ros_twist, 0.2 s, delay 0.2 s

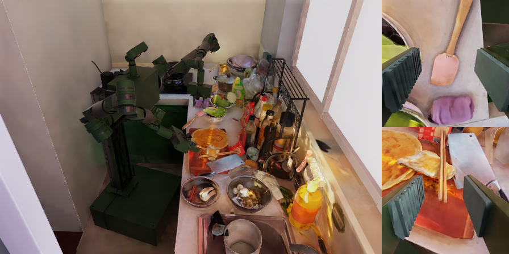R 411 -149 132, 61 47 -64, 62 -78 2, 39. L 270 318 107, -5 0 -100, -100 -5 5, 53. Camera 787 -1241 1052, -28 77 -56, 94 34 0

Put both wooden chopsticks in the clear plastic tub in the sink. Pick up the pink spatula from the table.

right_twist: {linear: {x: 0.002, y: -0.003, z: 0.007}, angular: {x: 0.00, y: -0.01, z: 0.00}}
right_gripper: {position: 0.038}
left_twist: {linear: {x: 0.002, y: 0.001, z: 0.002}, angular: {x: 0.00, y: 0.00, z: 0.00}}
left_gripper: {position: 0.052}
